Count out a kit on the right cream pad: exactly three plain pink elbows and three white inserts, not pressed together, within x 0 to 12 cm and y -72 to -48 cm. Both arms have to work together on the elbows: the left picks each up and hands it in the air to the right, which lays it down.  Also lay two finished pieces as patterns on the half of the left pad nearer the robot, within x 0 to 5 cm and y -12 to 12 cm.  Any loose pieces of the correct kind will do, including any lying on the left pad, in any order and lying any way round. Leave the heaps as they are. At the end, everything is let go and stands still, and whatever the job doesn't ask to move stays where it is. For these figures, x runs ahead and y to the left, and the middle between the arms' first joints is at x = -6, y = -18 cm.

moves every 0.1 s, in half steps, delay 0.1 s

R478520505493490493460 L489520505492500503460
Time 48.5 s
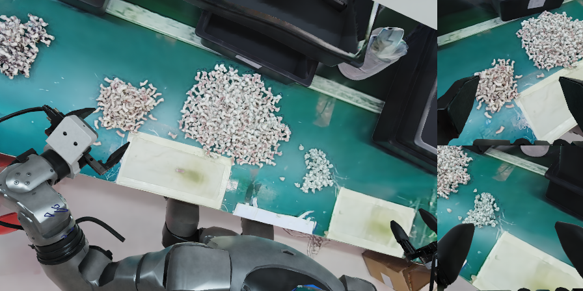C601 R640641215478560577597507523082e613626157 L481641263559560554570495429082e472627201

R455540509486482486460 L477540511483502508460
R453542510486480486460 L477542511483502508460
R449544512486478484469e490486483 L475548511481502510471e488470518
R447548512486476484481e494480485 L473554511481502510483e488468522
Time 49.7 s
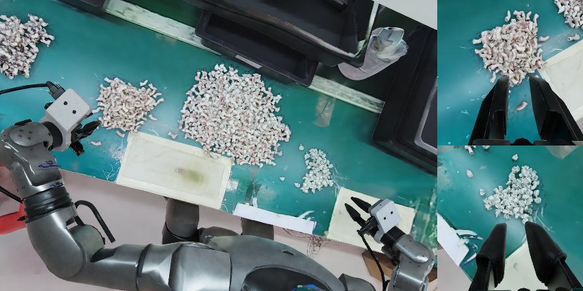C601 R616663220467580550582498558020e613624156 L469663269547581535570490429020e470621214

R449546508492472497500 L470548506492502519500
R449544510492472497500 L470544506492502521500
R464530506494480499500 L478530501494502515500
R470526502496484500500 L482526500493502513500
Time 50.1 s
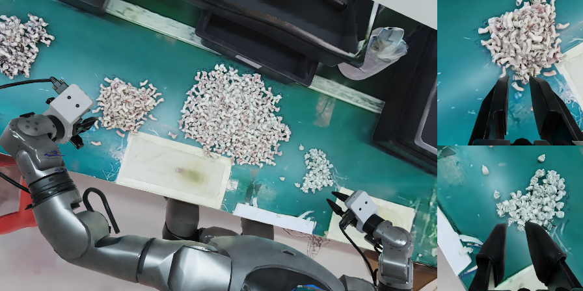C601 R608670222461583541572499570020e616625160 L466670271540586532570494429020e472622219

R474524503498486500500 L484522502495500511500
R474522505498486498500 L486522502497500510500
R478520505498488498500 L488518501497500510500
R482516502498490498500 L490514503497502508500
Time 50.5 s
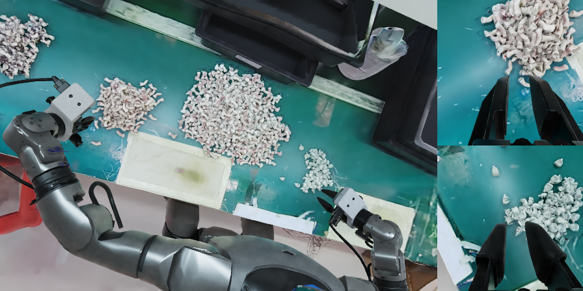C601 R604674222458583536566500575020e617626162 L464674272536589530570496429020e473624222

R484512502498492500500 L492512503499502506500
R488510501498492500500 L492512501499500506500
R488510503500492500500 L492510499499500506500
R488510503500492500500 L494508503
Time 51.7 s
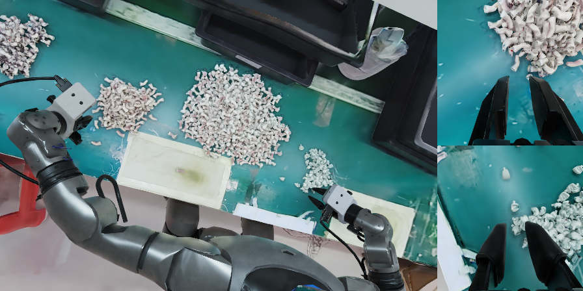C601 R600678223455584531560502580020e618628165 L462677272531591529569499428020e474625225

hold
hold
R489514509500500498500 L503512508500494502500
R482524514 L505524511500490502500
R476530515500500498500 L505532511500486502500
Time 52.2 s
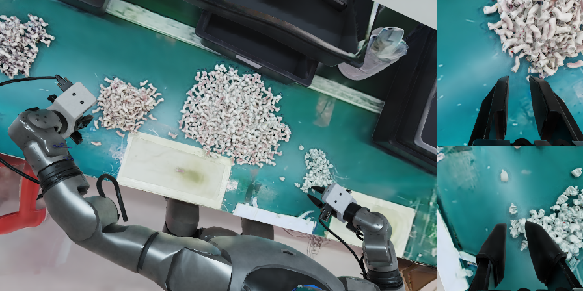C601 R599679225456584532559501580020e619629166 L462678273530591529570500428020e475625225

R481526506 L503526506500490500500
R488526503 L500524502498492500500
R494524501 L500522500
R494522501498500498500 L502522498498496502500
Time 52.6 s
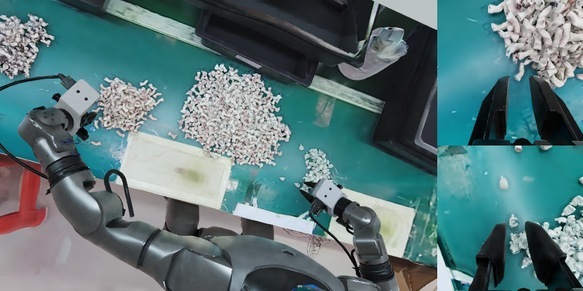C601 R596683226457584532559500581020e618632169 L463682275528591531574500433020e476627227

R494518501 L502520496
R496512502 L502514500
R498514500 L502512500
R498514500 L500514498
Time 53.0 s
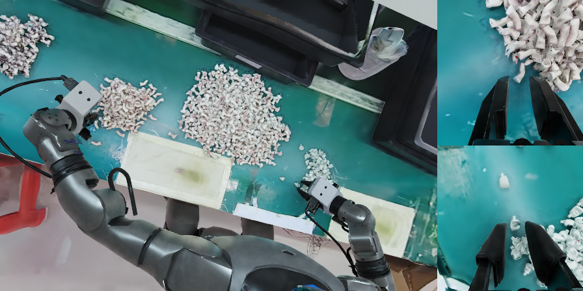C601 R596685227458585531559500581020e618633170 L463684275527591531575500434020e477628228

R498514500 L502516498
R498512500 L502514498
R498508500 L502510498
R498504500 L502508498
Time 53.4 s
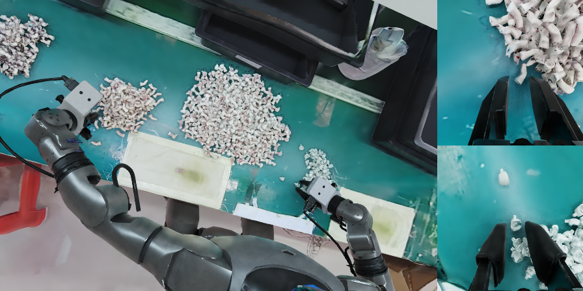C601 R596687227458585531559500581020e617634170 L463686275527591531575500434020e478629229

L504506500
L504504498
L504504500
L504504500
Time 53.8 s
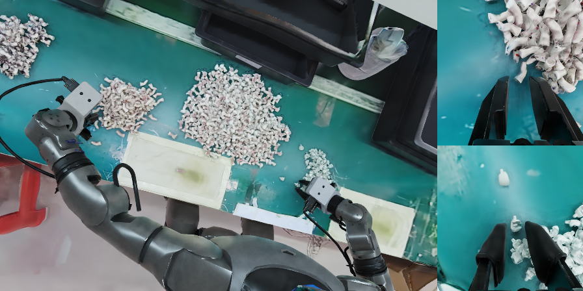C601 R596687227457585531559500581020e617634170 L463687275527591531575500434020e478629229

hold
hold
hold
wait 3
R500500498500500500486
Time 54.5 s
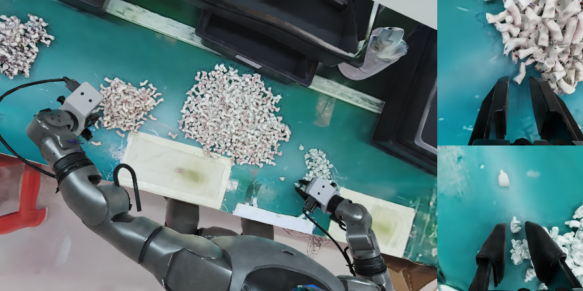C601 R596687227457585531559500581020e617634170 L463687275527591531575500434020e479629229

R500502498500500500486
R500502498500500500494
R500500498
hold
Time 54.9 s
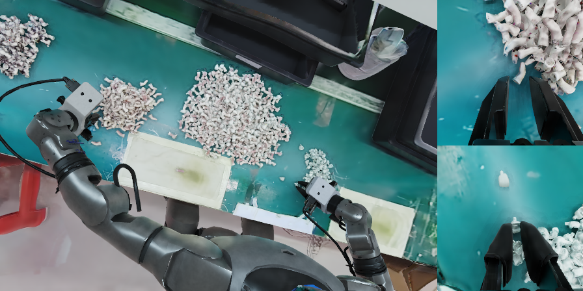C601 R595687227457585531559500581009e617634170 L463687275527591531575500434020e479629229

hold
R500488500
R500478500
R500472500
R499470506 L500502500
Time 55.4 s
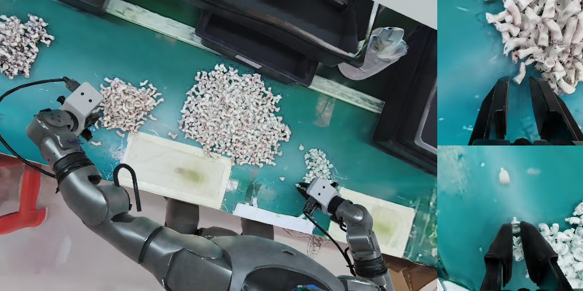C601 R596687226458586531560500580009e617634169 L463687275527591531575500434020e479629229

R499474506
R499476506
R498478504
R497478504 L502500500
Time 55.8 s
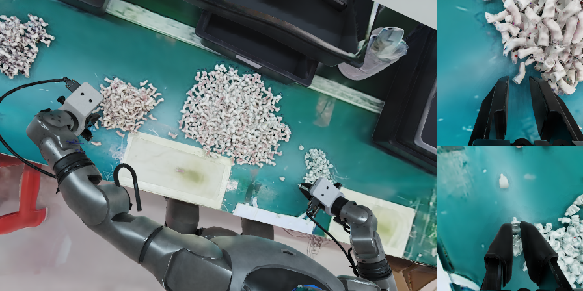C601 R596683226458585531560500580009e618633169 L463687275527591531575500434020e479629229

R498480504
R498482504
R498486504
R498490504
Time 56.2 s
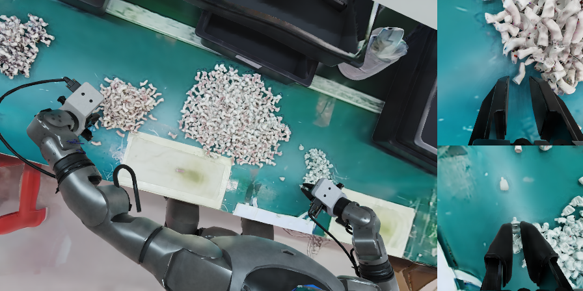C601 R596681226458585531560500580009e618632169 L463687275527591531574501433020e478629229

R498492504
R498492504
R498492504
R498494504
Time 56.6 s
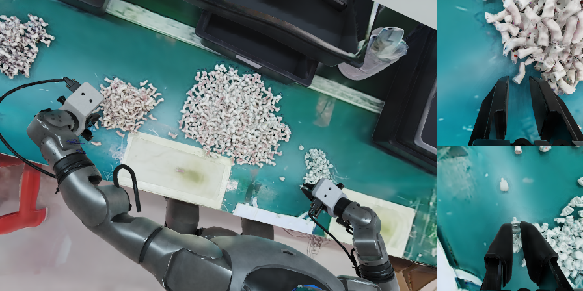C601 R596681226458585531560500580009e618632169 L463687274526591531575501433020e478629229

R498496504
R498498504
R500498502
hold
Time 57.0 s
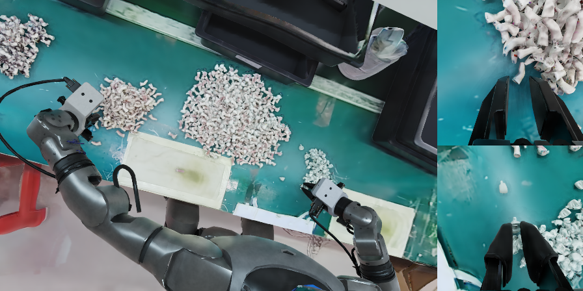C601 R596680227458585532559499581009e619632169 L463687274526591531575501433020e478629229

hold
R526498485496504502500 L500502500500500500486
R553494471493506505500 L500502500500500500486
R574490465491510505500 L498502500502500500493
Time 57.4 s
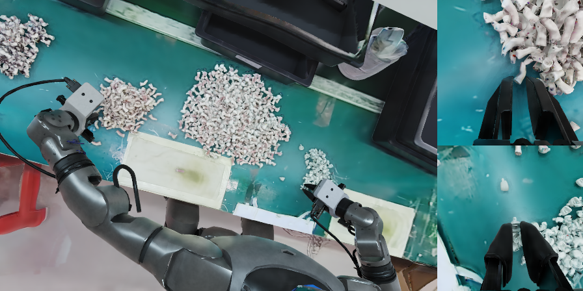C601 R598680225457585530560501580009e619631168 L463687274527591530574500433011e478629229

R552490484496508502500
R555490485498510502500
R564494478498512502500
R581494470496514500500
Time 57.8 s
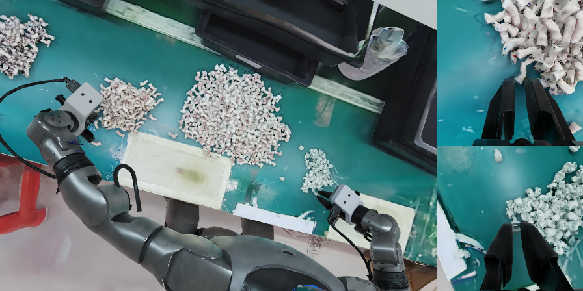C601 R607679220456585529563506577009e619626164 L463687274527591531574501433010e479629229

R558494483498510500500
R561494487500512498500
R569496484502516498500
R586496480503522496500
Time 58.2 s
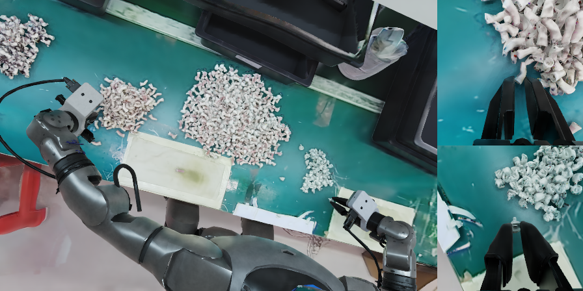C601 R618678217458586530568507573009e619624163 L463687274527591531574501433010e479629229

R563496484502516498500
R561500489504518498500 L500488502
R561504491506520497500 L500478502
R568504494507522495500 L500472502
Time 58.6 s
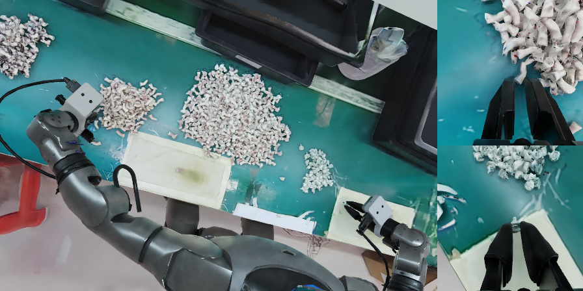C601 R628678214463586535575505566009e619624162 L463687274527591531574501433010e478629228

R553504492505518495500 L503470508
R537512493503514496500 L504462516
R528520495504512498500 L502462514
R522526495504510498500 L502462514
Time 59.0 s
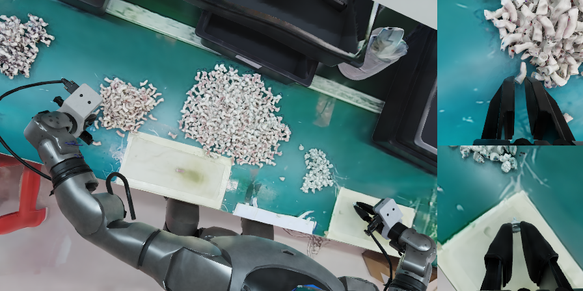C601 R636680213467585541580502560009e618626164 L463685273526592529575500434010e476628226

R515526492502508498500 L501466512
R511522493500506498500 L501470512
R509518495 L501476512
R507516495 L501480510
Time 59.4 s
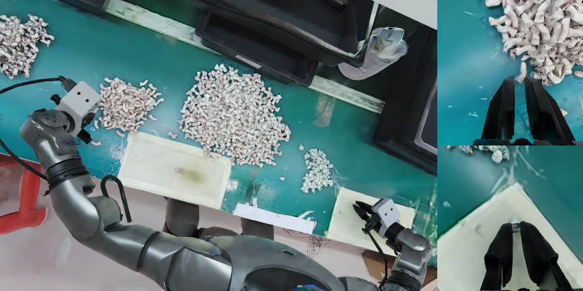C601 R638683213469584544582500557009e618628165 L463682274526592530575500434010e475627225

R505516493 L501484508
R505516493 L501484508
R505516495 L501484510
R503512496 L499484510
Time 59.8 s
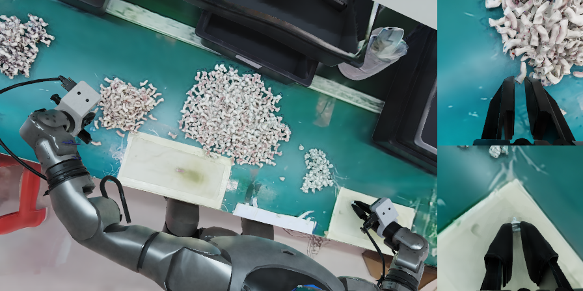C601 R638685213469584544582500557009e618629165 L463681274526592530575500434010e475627224

R503506496 L501488508
R503504496 L501492506
R503502496 L500496502
R503502496
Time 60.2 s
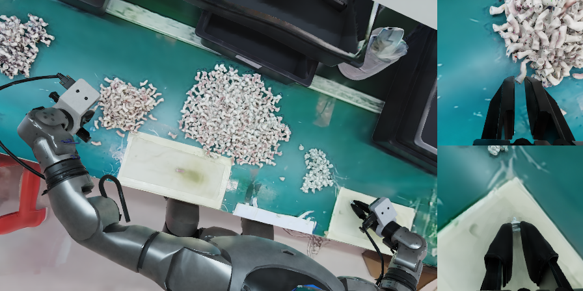C601 R638686213470585544582500557009e618630166 L463680275527591531575500434010e475626225

R502502498
R502502498
hold
hold
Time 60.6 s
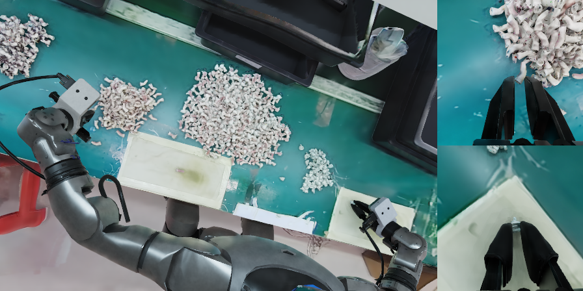C601 R639686213470585544583500556009e618630166 L463679275527591531575500434010e475626224

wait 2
R500500498500500500512
R500500498500500500512
R500500500500500500509
hold
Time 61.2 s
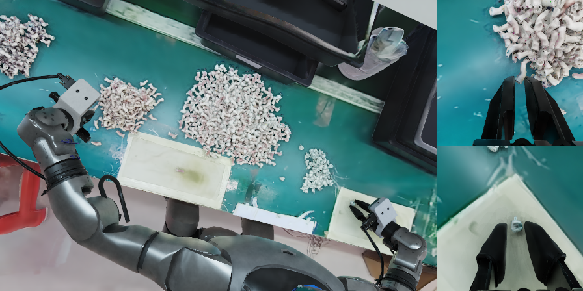C601 R639687213470585544583500556019e618630166 L463679275527591531575500433010e475626224

hold
hold
hold
R494480503 L515496478491508495491
R488462503502498498500 L533490456485516490491
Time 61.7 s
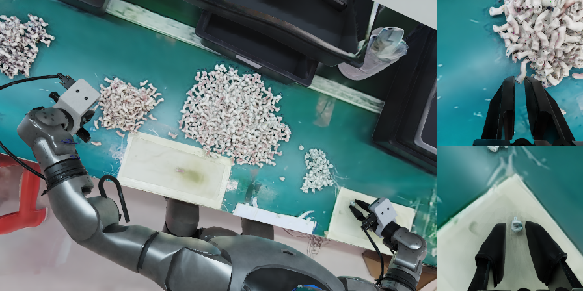C601 R638686212470585543583501556020e618629165 L463679274527591530574500433010e474626224

R463450512506488497500 L542486451482518486491
R444448523512480497500 L544484461486516484491
R433452526514478496500 L538486467488514485491
R427462527516476496500 L536488463486514488491
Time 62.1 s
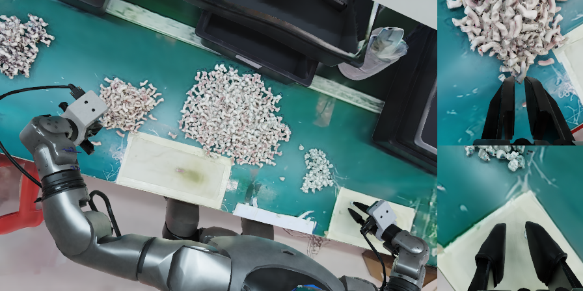C601 R632680213468585542579499562020e616626161 L469678265536592517567488426010e472624219

R421472528516476496500 L538488463486514488491
R417478526514474496500 L538488463486514488491
R444486517510482497500 L527492477493508491491
R441490513510482499500 L529494476493508491491
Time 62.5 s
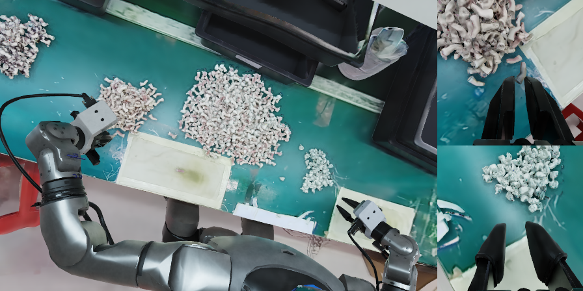C601 R619675217464582544569492571020e614625157 L474676259543590506559477422010e471622216

R433492512512478499500 L535494472489510489491e493478495
R415488514514472498500 L542494463486514488491e493476495
R411488517516470498500 L554496459484514486491
R409488517516470500500 L563498458484514484491
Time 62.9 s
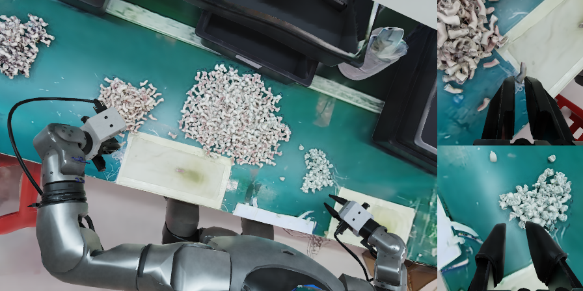C601 R608674219459579545559486579020e613625156 L480675253547588497551469420010e470619215

R421490513514474500500 L554496465486512488491
R421488513518472500500 L558498463484514488491
R419488514520470500500 L566500460482516486491
R429490511518472500500 L558502465485512490491e501492510
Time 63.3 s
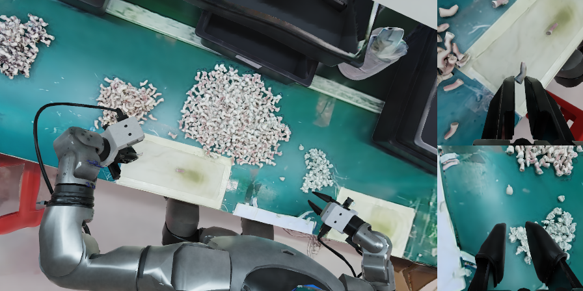C601 R595672222453576545546477586020e612626156 L490674247553583485541459418010e469618214

R429490511518472502500 L560502465485512490491e501494512
R425490509520470502500 L566502464485512490491
R432490508518474502500 L562504466485510490491
R432490506518472502500 L562504466485510492491
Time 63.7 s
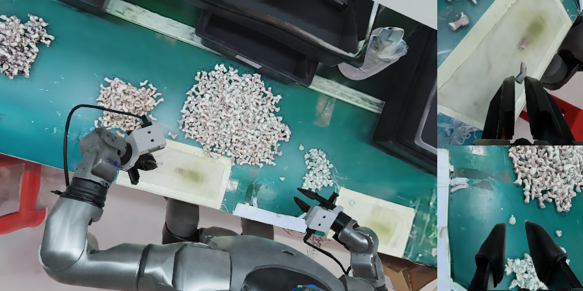C601 R585670225446571546532467589020e612629158 L501674242556578474530451419010e470617216

R429490509521472504500 L569504468485510492491
R434490506519474504500 L563504470487508491491
R434490504519474504500 L565504472485508494491
R432490504520470502500 L571504473485508494491
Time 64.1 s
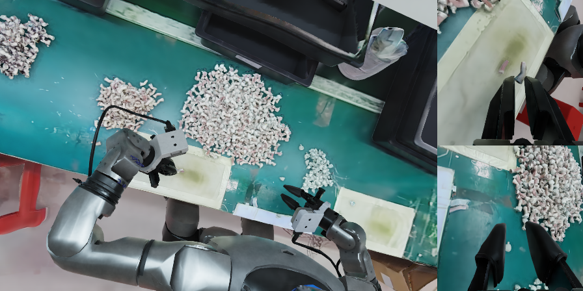C601 R575669227440566545519457588020e612633160 L512674239558574465522445420010e471621219

R438488505518474502500 L566502476485508496491
R436490502518472502500 L564504476483508496491
R434490502520470502500 L570502482485508496491
R438490501519472504500 L567502486487508495491
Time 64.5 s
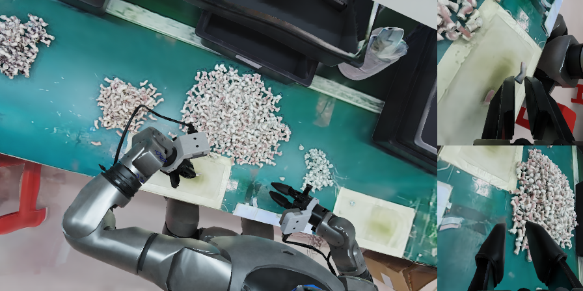C601 R566668229434561544506446584020e611637164 L524673237558570458516440422010e475627224

R440496501518474502500e480532520 L565502484486508498491
R436496504520472502500e477536525 L571502485486508498491
R442496503518474502500 L565500488488508497491
R442506501520470500500 L535504490490504501491
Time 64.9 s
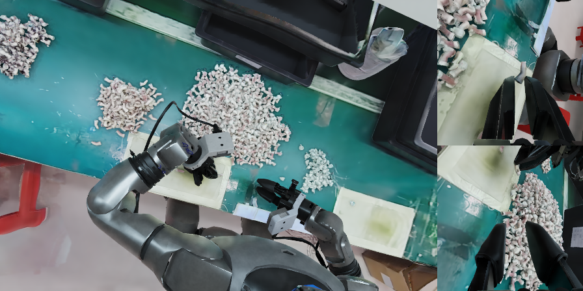C601 R557667231428556542494436577020e609643169 L537673236558565451509435425010e482633230

R442512503520470500500 L509504493494502503491
R446510504518474502500 L503502496
R454512500510482503500 L506500497
R460512499504490503500 L506498497
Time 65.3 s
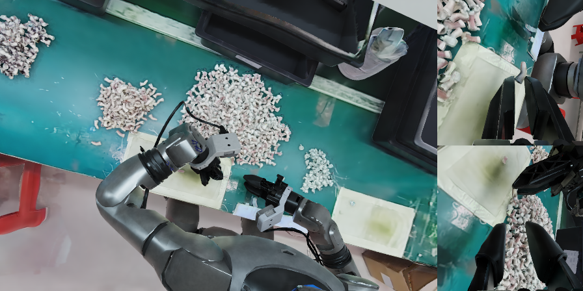C601 R550669234424553537483428568020e607647175 L539673235557564449510433427010e485635232

R464510500502492502500 L506498497
R468506500502494502500 L506498499
R474504499502494502500 L504498500
R476502499
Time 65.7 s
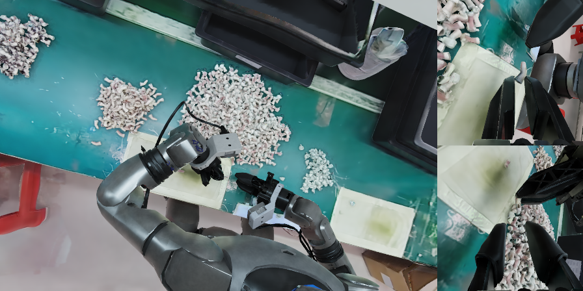C601 R546672235423553536481427566020e604649177 L539673235557564448509433427010e485635232

R476500501
R476498499
R476498499
R478498499
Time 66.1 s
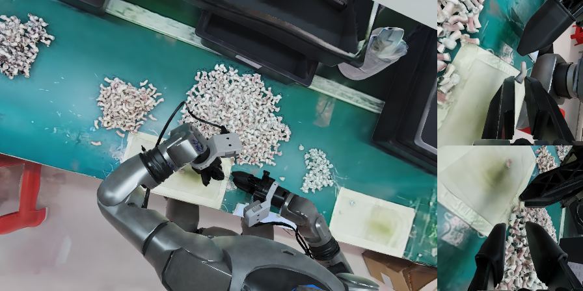C601 R545674235423554536480428566020e603650178 L540673235557564448509433427010e485635232

R482496498
R483492496
R485490496
R485490496
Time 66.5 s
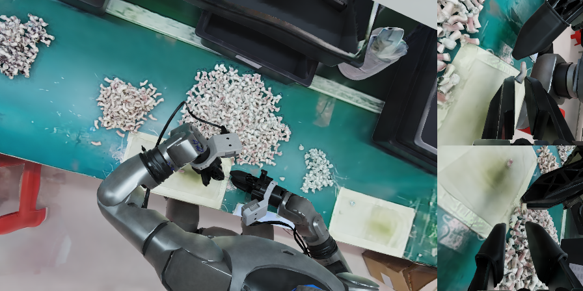C601 R544675236424554536480428566020e602650179 L540673235557564448509433427010e485635232

R485490496500496504500
R485490494500496504500
R489492495
R494494497
R496496498
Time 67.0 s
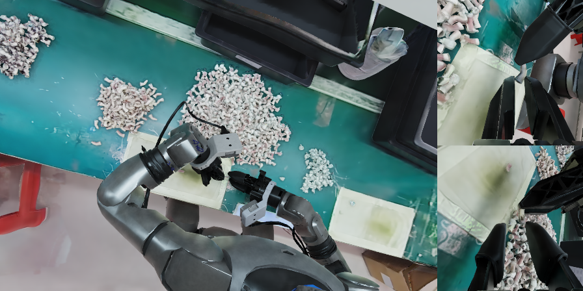C601 R542674235423553535480427566020e602650179 L540673235557564448509433427010e485635232

R498496498
hold
hold
hold
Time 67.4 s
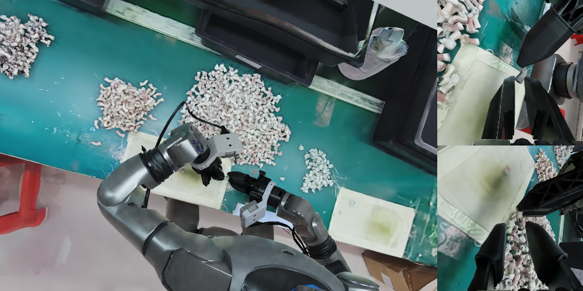C601 R542673235422552535480427566020e602650179 L540673235557564448509433427010e485635232

hold
R496500500
R492496501
R492498501
R496500502
hold
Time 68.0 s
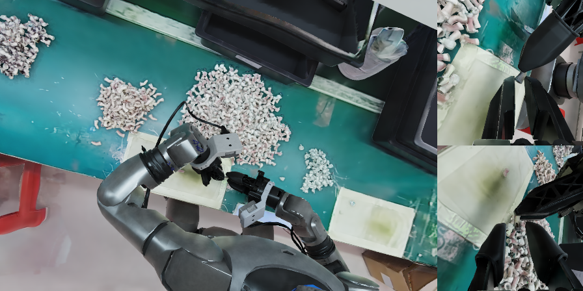C601 R541673235422552534481427566020e601651179 L540673235557564448509433427010e485635232

hold
hold
hold
R500502500500500500485
R500502500500500500485
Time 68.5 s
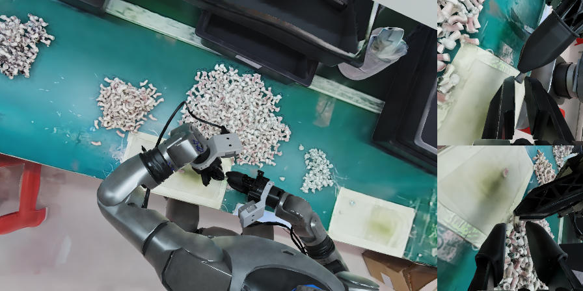C601 R541673235422552534480427566017e601651180 L540673235557564448509433427010e485635232

R500500500500500500492
hold
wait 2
R500500500500500500507
hold
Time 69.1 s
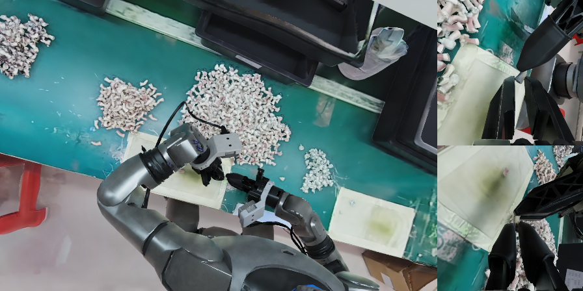C601 R541673235422552535480427566005e601651180 L540673234557564448509433427010e485635232

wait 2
L500500500500500500514
L500500500500500500511
L500500500500500500508
hold
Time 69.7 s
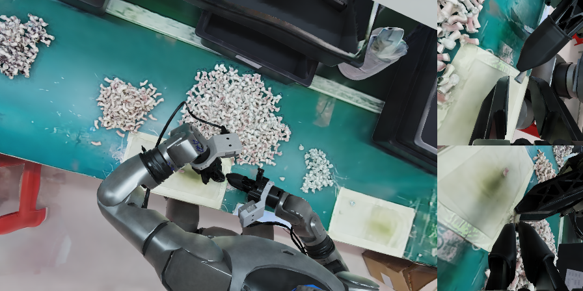C601 R541673235422552535480427566005e601651180 L540673234557564448509433427020e485635232

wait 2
R520498502498504500500 L492498503
R541498503496506502500 L482494504
R563494501489518507500 L467492510508500497500
R572492499483530512500 L460490517515502494500
